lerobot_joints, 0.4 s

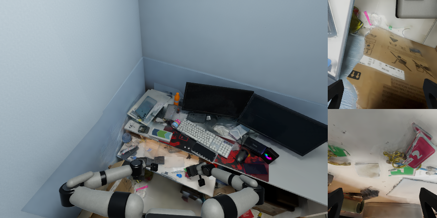R joints -52 54 -85 -97 -100 -22 -19, 402 -186 59, 39 15 -91, -38 92 -1, 84. L joints -54 73 -74 -141 -7 59 -58, 308 180 201, 1 1 -100, -100 -1 -1, 89. Camera -56 48 1259, 65 1 -76, 5 -100 3
{"right_j1.pos": -51.9, "right_j2.pos": 54.3, "right_j3.pos": -84.8, "right_j4.pos": -96.8, "right_j5.pos": -99.7, "right_j6.pos": -22.4, "right_j7.pos": -18.9, "right_grip.pos": 93, "left_j1.pos": -53.8, "left_j2.pos": 72.5, "left_j3.pos": -73.8, "left_j4.pos": -141.5, "left_j5.pos": -6.8, "left_j6.pos": 59.0, "left_j7.pos": -57.7, "left_grip.pos": 99}

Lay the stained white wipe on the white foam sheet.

{"right_j1.pos": -49.6, "right_j2.pos": 48.9, "right_j3.pos": -81.3, "right_j4.pos": -87.8, "right_j5.pos": -102.0, "right_j6.pos": -23.8, "right_j7.pos": -14.5, "right_grip.pos": 93, "left_j1.pos": -53.9, "left_j2.pos": 72.7, "left_j3.pos": -73.5, "left_j4.pos": -141.3, "left_j5.pos": -6.7, "left_j6.pos": 58.6, "left_j7.pos": -57.9, "left_grip.pos": 99}
